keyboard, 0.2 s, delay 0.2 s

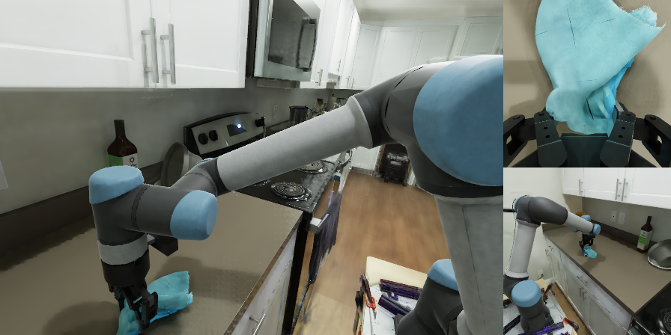R -203 452 353, 0 100 0, 83 0 -56, 56. Camera 480, 2 34 94, 100 -7 0

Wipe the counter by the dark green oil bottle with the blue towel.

> d4 w11 x8
